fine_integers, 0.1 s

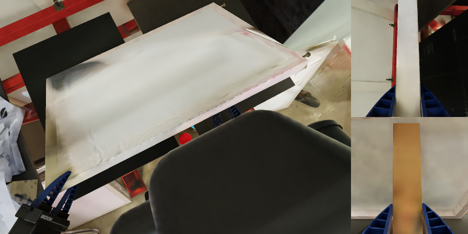R 204 -192 106, 89 5 46, 6 -100 0, 36. L 201 248 250, 63 -67 -39, -53 1 -85, 26. Camera 132 8 767, 16 -8 -98, -47 -89 0
20445,-19206,10618,-16042,-452,-26440,3567,20079,24846,24973,-13346,20783,-16021,2636

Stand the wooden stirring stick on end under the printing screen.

20446,-19210,10527,-16033,-468,-26440,2474,19878,24913,24730,-13290,20765,-16019,1616
